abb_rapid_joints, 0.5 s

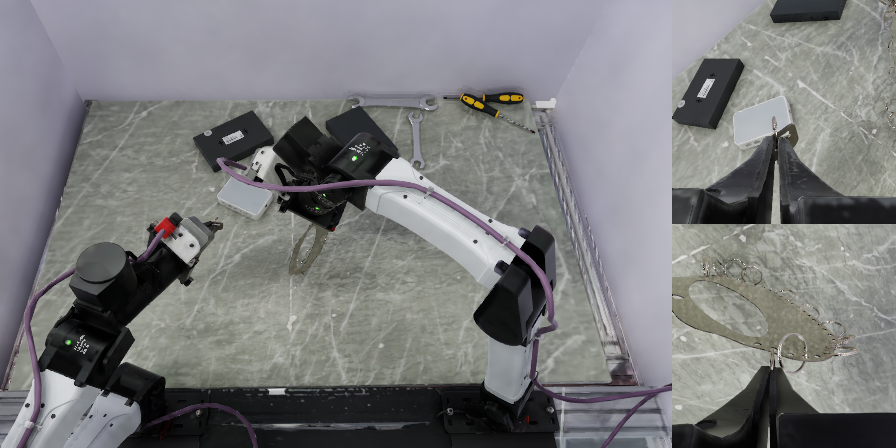R joints 52 107 109 -64 4 -20, 280 13 207, 33 32 -89, 91 -36 21, 1. L joints -20 26 32 -13 15 22, 229 184 259, 81 -58 -12, -58 -74 -35, 3. Camera -177 10 952, 51 -3 -86, -1 -100 3
T_ROB_R: MoveAbsJ [51.6,107.2,108.5,-64.5,3.6,-19.9], vmax, fine, tool0;
T_ROB_R: g_MoveTo 1.4;
T_ROB_L: MoveAbsJ [-20.4,26.4,31.7,-13.0,14.9,22.1], vmax, fine, tool0;
T_ROB_L: g_MoveTo 3.1;

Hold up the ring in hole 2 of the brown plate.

T_ROB_R: MoveAbsJ [51.5,113.0,118.8,-68.6,1.2,1.4], vmax, fine, tool0;
T_ROB_R: g_MoveTo 0.0;
T_ROB_L: g_MoveTo 0.0;
